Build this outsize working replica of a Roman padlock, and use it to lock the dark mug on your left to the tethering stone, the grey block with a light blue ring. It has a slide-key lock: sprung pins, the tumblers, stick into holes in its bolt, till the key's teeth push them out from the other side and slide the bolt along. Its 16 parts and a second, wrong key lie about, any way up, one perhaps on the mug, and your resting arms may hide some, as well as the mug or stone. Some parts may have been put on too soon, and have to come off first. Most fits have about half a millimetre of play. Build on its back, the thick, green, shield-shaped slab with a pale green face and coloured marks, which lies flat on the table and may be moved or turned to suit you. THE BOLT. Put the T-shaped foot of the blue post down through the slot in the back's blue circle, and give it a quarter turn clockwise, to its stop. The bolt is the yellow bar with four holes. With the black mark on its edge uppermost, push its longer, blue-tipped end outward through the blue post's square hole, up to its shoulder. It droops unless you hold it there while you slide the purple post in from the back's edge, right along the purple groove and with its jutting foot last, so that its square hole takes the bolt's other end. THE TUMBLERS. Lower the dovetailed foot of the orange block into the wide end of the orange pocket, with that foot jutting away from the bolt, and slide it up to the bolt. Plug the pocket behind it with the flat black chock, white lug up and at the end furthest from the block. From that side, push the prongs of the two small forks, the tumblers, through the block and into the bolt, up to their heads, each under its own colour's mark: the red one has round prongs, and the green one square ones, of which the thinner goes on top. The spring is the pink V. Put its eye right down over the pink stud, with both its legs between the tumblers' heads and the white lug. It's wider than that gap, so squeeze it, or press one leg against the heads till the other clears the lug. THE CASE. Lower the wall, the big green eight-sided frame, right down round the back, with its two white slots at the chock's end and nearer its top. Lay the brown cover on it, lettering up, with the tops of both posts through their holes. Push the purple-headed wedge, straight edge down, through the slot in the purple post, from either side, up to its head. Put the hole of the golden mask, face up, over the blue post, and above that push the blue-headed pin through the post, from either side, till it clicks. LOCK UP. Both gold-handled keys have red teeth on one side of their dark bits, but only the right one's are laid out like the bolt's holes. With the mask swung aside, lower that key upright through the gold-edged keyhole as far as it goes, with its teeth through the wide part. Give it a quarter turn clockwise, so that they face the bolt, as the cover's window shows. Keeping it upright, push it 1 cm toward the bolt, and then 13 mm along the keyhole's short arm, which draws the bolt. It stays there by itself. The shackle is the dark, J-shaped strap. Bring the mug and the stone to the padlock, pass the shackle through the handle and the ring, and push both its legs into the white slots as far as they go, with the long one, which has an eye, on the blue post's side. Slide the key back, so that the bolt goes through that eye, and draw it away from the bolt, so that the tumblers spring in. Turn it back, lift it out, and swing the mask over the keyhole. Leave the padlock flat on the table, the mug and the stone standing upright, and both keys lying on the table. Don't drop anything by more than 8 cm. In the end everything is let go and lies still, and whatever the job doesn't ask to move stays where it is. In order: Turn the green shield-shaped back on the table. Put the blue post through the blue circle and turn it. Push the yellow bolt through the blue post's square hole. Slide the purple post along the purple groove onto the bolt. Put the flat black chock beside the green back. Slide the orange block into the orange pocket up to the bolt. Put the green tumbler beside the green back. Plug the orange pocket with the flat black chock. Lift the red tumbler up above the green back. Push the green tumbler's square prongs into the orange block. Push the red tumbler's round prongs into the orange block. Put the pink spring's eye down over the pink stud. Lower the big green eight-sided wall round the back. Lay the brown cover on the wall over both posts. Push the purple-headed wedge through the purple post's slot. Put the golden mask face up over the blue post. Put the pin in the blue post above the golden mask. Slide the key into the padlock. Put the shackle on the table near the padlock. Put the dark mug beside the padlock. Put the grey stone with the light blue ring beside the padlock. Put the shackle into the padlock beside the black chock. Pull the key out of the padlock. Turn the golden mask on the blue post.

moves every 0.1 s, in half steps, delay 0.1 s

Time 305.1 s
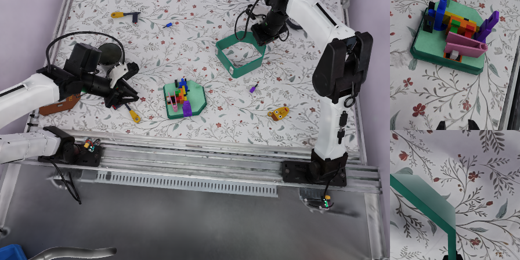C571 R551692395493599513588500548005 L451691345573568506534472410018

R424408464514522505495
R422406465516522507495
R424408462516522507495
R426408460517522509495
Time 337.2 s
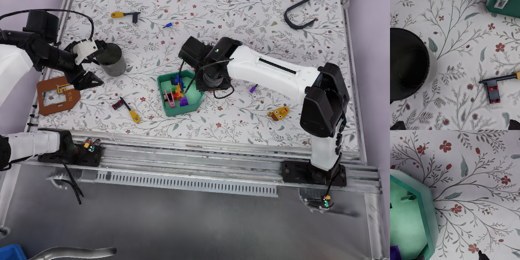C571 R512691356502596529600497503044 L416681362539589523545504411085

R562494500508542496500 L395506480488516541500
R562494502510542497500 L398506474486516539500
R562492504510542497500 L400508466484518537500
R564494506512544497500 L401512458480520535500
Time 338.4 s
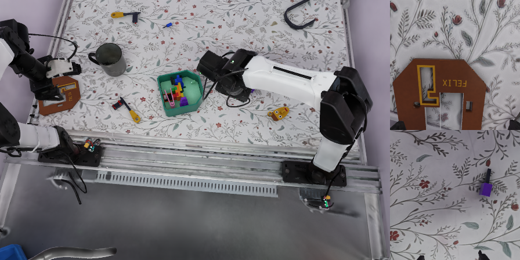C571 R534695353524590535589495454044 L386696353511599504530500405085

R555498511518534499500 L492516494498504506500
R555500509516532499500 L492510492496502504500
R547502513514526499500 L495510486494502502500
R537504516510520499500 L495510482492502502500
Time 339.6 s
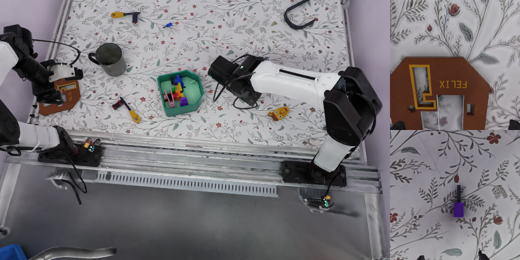C571 R543699355529587539580500440044 L385698353508600504528501404085

R518496507502506496500
R518498505502506496500
R518498505502506496500
R518498503500506496500
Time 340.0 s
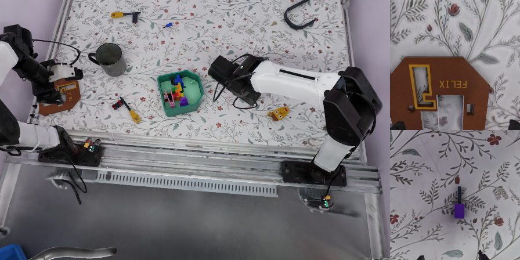C571 R543699356529587540579501439044 L385698353508600504528501404085

R514498501
R510498499
R508500496
R504500496
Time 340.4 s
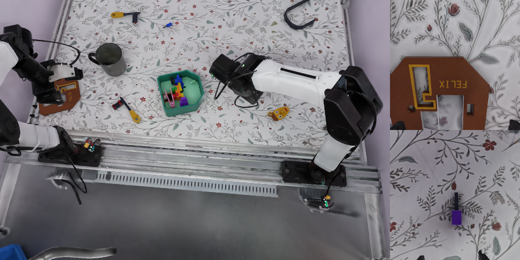C571 R545699356531587539578500437044 L385698353508600504528501404085

hold
hold
hold
hold
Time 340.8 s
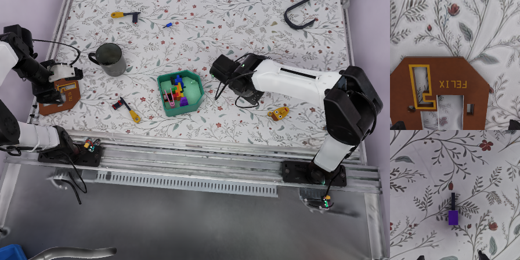C571 R545699356532587539578499437044 L385698353508600504528501404085

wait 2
R502510506 L502512500
R507522512 L504526498
R511534515 L504538500498500500500
R513542519 L502540506
R507544520 L499538516
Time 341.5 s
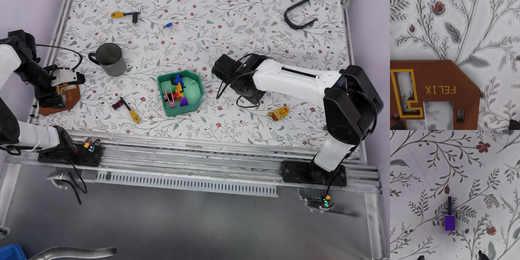C571 R548701357533587538577499436044 L385703350509600499528496404085

R503546522 L499534520508500504500
R497538516 L497522522508500504500
R499540516 L497520522508498504500
R499536514 L497518522508498504500
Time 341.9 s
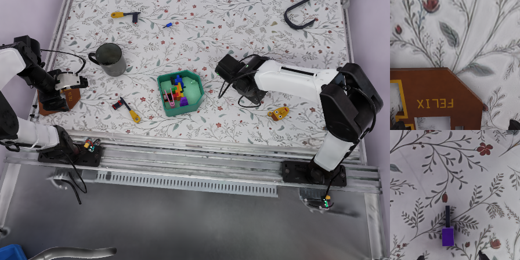C571 R549705359532586538576500436044 L385708350509600499528496404085

R501538514 L499520518506498502500
R501532510 L499514516506498502500
R499532510 L499506516506498502500
R499530510 L501502516506498502500
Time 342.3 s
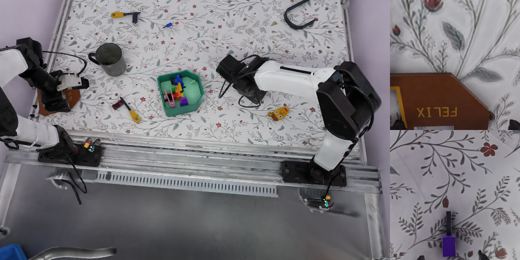C571 R550707360532586539577501436044 L385710350509600499528497404085

R501534510 L501500514506498502500
R503536510 L501500514506498502500
R500530508 L501500512
R498524506 L501498512
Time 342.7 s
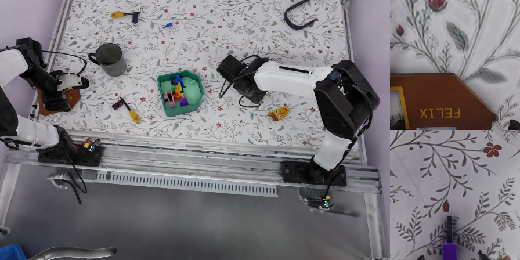C571 R551709361532586539577500436044 L385710351509600500529498404085

R496520504 L500498508
R496520502 L502498506
R496520502
R498520502
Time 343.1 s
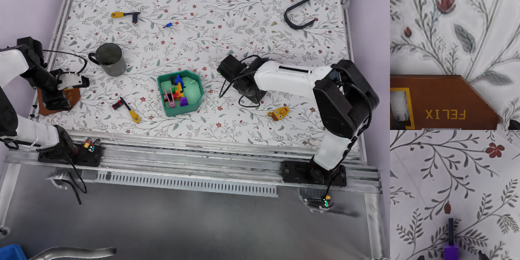C571 R550710362532586539577501436044 L385710352508600502529499404085

R498518500
R498510500
R498504500
hold
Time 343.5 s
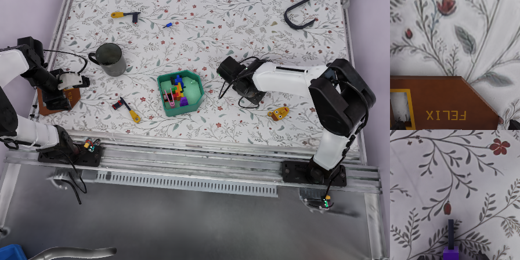C571 R550712362532586539578499437044 L385710352508600502529499404085

hold
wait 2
L500504500
L500510500
L500516500
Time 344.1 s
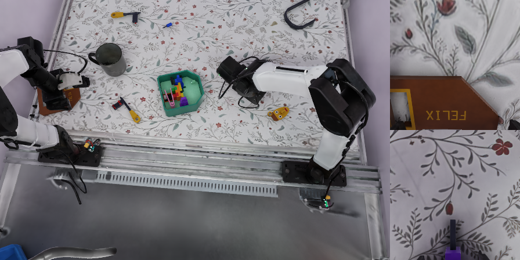C571 R550712362532586539578500438044 L385710352508600502529500404085

L500522500
L500520500
L500516500
L502510498
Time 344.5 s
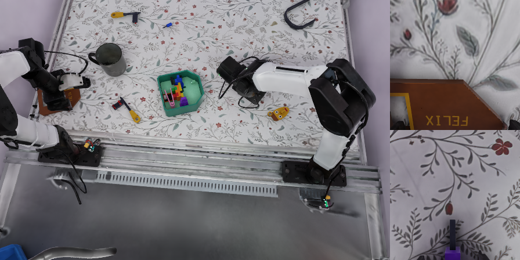C571 R550712362532586539578500438044 L385712353508600503529501404085

L502508498
L502508496
L502508496
L502506496
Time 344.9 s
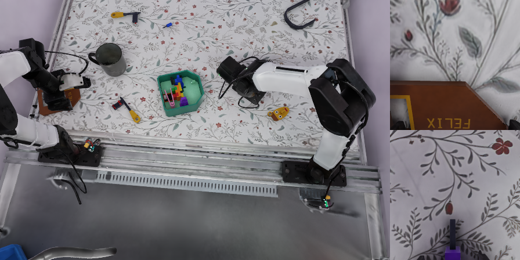C571 R550712362532587539578500438044 L386713353508600503529500404085

L500504496
hold
hold
hold
R500498500500502502460 L500500498498500500460
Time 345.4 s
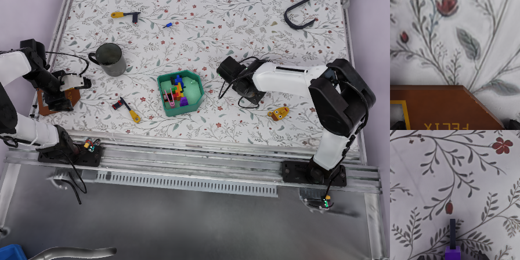C571 R550712362531587539578500438044 L386713353508600502529500404085

R500498500500502502460 L500500498498500500460
R500498500500502500470 L500500498498500500460
R500498500500500500489 L498500500500500502460
R500498500500500500489 L498500500500500502460
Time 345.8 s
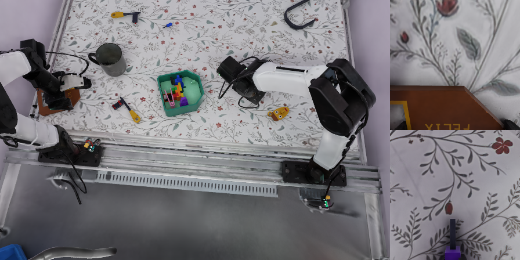C571 R550712362531587539578500437011 L386713353508600502529500404077

R500498500500500500489
R500486500 L500490500
R498474500 L500480498
R492452498502498500490 L502464498
R482432497504494502490 L502446498
R454422495514484503490 L504424500
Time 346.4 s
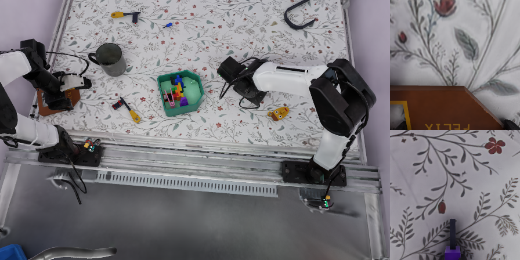C571 R551710360534587536578496437011 L386712351509600500529497404077

R435422492520476503490 L501412510
R429436486520472501490 L501412512508500502490
R447452493518478499490 L500434506
R460456502518484499490 L502444500
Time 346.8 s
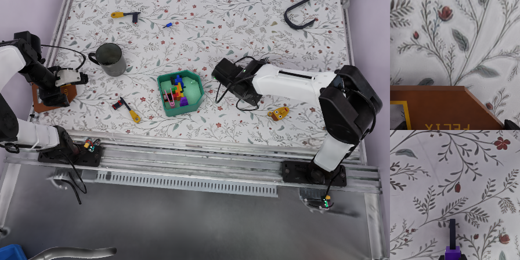C571 R544704357528586543584500446011 L386703352508600501529499404077

R464456506520486499490 L502450502
R460454504520484499490 L500448508
R458456502520482499490 L501448514508502502490
R462456504520484501490 L501452512508502502490
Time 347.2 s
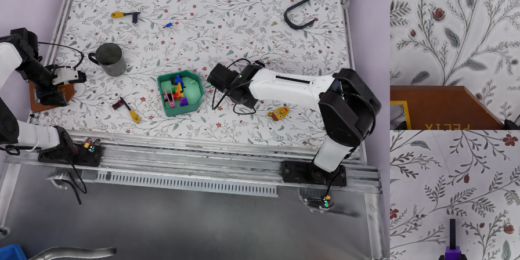C571 R541703355527584546586500450011 L387699350509600499529496405077

R464458508520486501490 L501454512508502502490
R465458510520486501490 L501456512508500502490
R464460508518486501490 L501456512510500501490
R467462510518486503490 L501458512510500501490
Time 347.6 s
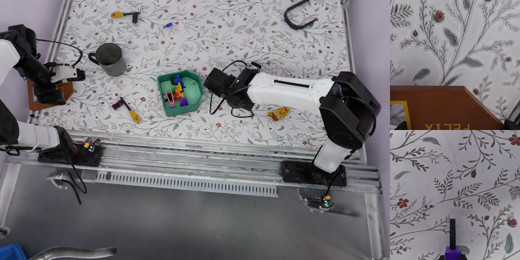C571 R538702354526583550588501453011 L387697350509600498529495404077

R471462512516490503490 L499462512510500501490
R473464516516490503490 L499466514510502501490
R475466516516492503490 L499470514510502501490
R475466516514492503490 L499472514512502503490
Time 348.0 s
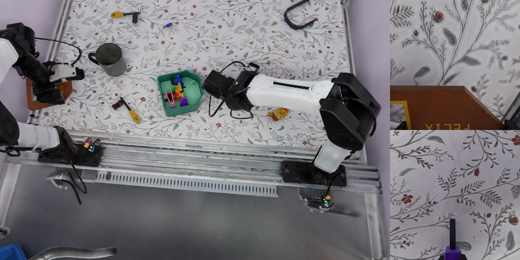C571 R538701353525582551589501455011 L387695350509600497529495405077

R475466516514492505490 L499472516512502503490
R477468515514494505490 L499474516512502503490
R483476513510496505490 L497476514510500501490
R490486509506498504490 L497486510506500502490
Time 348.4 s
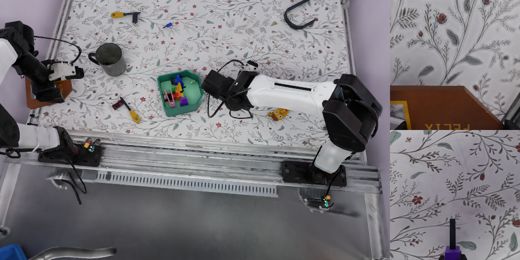C571 R535697355523580556590504457011 L387693351508600501529499404077

R496498504 L498494504
hold
R502504498
R502504498
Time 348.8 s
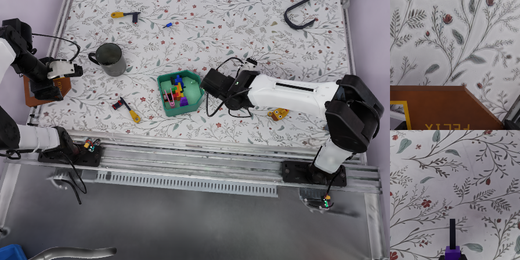C571 R535697355522579557591505458011 L387692352508600502529500404077

R502504498
R502504498
R502504498
R502504498
R502504498
R502504498
R502504498
R502504498
R502504498
R502504498
R502504498
R502504498
R502504498
R481498485504492498490 L510484497
R462492472510482497490 L520468495
R439484456516472499490 L536448492
R429476448522468499490 L545434485
R445474459522472499490 L543438479
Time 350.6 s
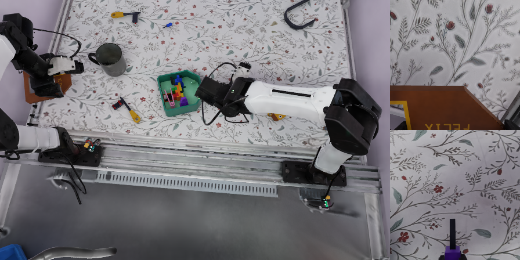C571 R527696349514578561595507469011 L391686353507600503527501404077

R450470461524474499490 L555446475498496498490
R453468459526474500490 L569458474496494498490
R455468459526474500490 L573466476494494498490
R451466447526472500490 L579472481496492498490
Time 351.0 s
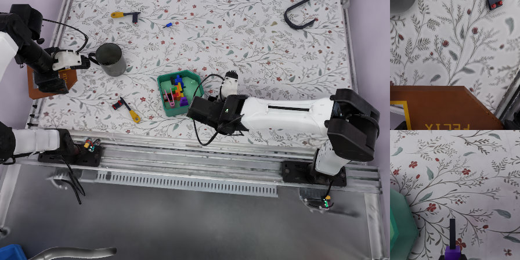C571 R517693340502571570598511486011 L402678351508600503524501403077

R451464447526472502490 L579480485496490498490
R455464449526474502490 L577488487496490498490
R459464442526474504490 L582494491498490498490
R461462442526474506490 L582498495496488498490
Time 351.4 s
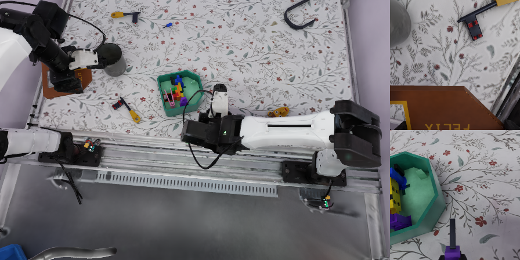C571 R510690331491566575599513500011 L413675350508600503523501403077

R467464446526476506490 L580500497498488498490
R471464450524480507490 L584500503500488498490
R475466455522482507490 L586500505502488498490
R480470463520486505490 L583500507502490498490
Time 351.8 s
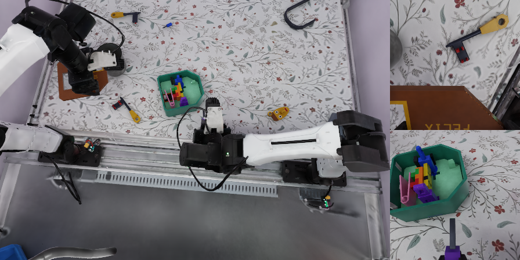C571 R504687321479559578598516514011 L426675348508600500523498403077

R491476479516492503490 L587500509502490498490
R498482494512496501490 L589500511504490498490
R502486506510500501490 L585500509504492498490
R504486508510500501490 L589500509504492498490
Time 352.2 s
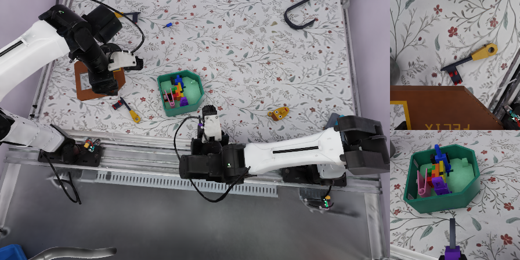C571 R502685318475557579597517519011 L440675349508600500523498403077

R504488508510500501490 L589498509504492498490
R504488508508500500490 L585498507504492498490
R502490506506500500490 L588498505504494498490
R500492502 L588500505502494498490
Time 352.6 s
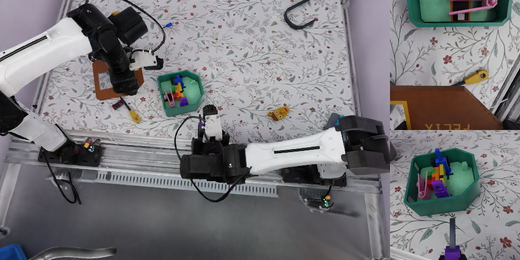C571 R503684318475554580597516519011 L453675349508600501524499403077

R500496502 L584498505502494498490
L584500503
L582500501
L576498499
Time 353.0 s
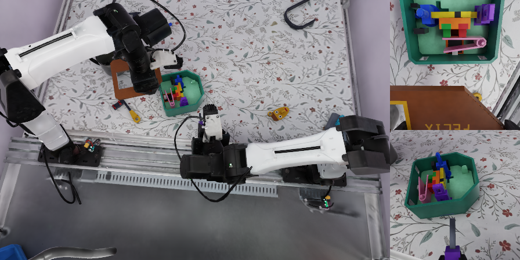C571 R503683319475553581597516519011 L467675350509600501524499403077

L578502497500498500490
L576504495
L556502495
L556504497
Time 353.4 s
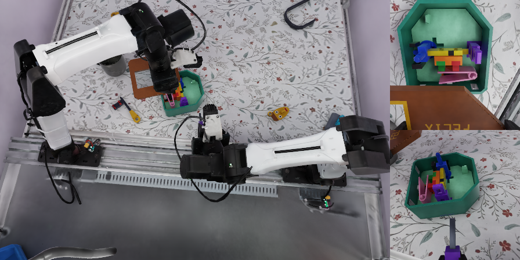C571 R503683319475553581597516519011 L481675351511599502524499403077

L554506495
L558506501
L560514500
L546524497
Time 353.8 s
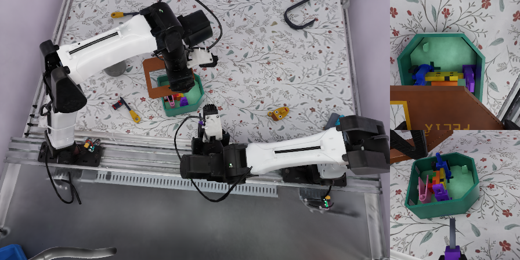C571 R503683319475553581597516519011 L491676351512599502524499403077

L536528498498498506490
L522532497
L514534497
L506524498
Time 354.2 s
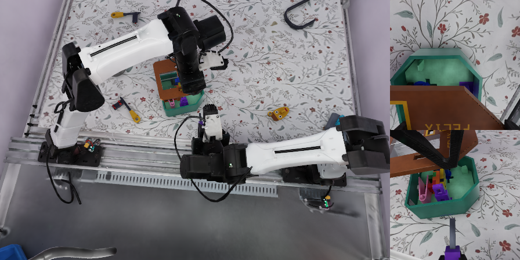C571 R503683319475553581597516519011 L496680351509600501524499403077

L504524498
L502532498
L500534496
L502530496
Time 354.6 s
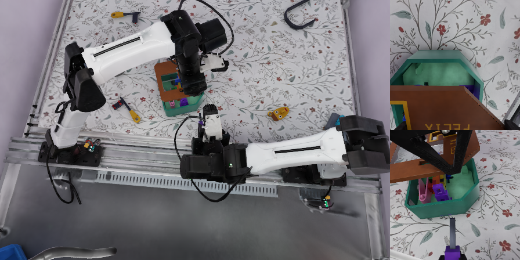C571 R503683319475553581597516519011 L496683352509600501525498403077

L504524498
L502522498
L502524496
L500524496
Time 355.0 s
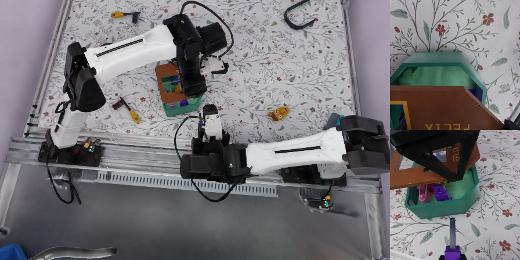C571 R503683319475553581597516519011 L496686352509600501525498403077

L500518496
L500512496
L500504496
L500502496
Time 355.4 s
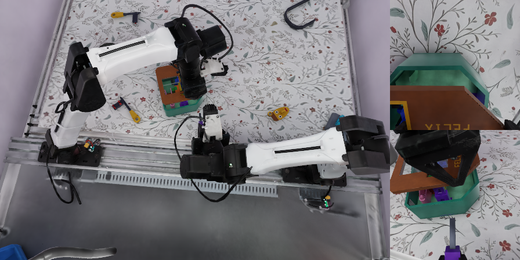C571 R503683319475553581597516519011 L497688352509600501525499403077

L498500494
L500494496
L500488498
L500486500
